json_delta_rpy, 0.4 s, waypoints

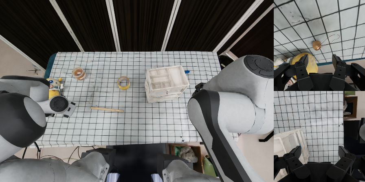R 332 -245 319, 1 -1 -100, -100 -2 0, 85. L 322 543 75, 14 56 -81, -97 24 0, 55. Camera 160 10 874, 36 3 -93, 9 -100 0

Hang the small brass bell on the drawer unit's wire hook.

{"right": {"position": {"x": 0.0, "y": 0.0, "z": -0.1}}, "left": {"position": {"x": 4.8, "y": 3.6, "z": -4.7}, "rotation": {"roll": -1.9, "pitch": 0.3, "yaw": -9.5}, "grip": 0.64}}
